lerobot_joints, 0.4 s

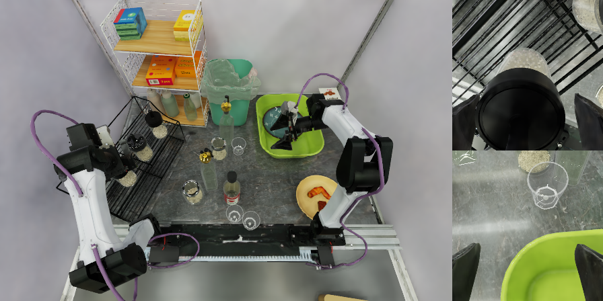R joints -1 107 84 -65 -67 -84, 347 -154 169, 2 93 -37, 100 -4 -4, 84. L joints 24 57 69 -72 -2 -1, 178 386 225, 45 22 -87, 43 -90 0, 82. Camera -114 17 859, 50 2 -86, 0 -100 -2
{"right_j1.pos": -0.5, "right_j2.pos": 106.8, "right_j3.pos": 84.1, "right_j4.pos": -64.7, "right_j5.pos": -67.1, "right_j6.pos": -83.8, "right_grip.pos": 100, "left_j1.pos": 23.7, "left_j2.pos": 57.0, "left_j3.pos": 68.9, "left_j4.pos": -72.4, "left_j5.pos": -1.7, "left_j6.pos": -1.4, "left_grip.pos": 98}

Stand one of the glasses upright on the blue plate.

{"right_j1.pos": 11.1, "right_j2.pos": 99.1, "right_j3.pos": 64.8, "right_j4.pos": -17.8, "right_j5.pos": -52.1, "right_j6.pos": -43.4, "right_grip.pos": 100, "left_j1.pos": 24.0, "left_j2.pos": 55.7, "left_j3.pos": 75.8, "left_j4.pos": -79.0, "left_j5.pos": -1.9, "left_j6.pos": -1.5, "left_grip.pos": 100}
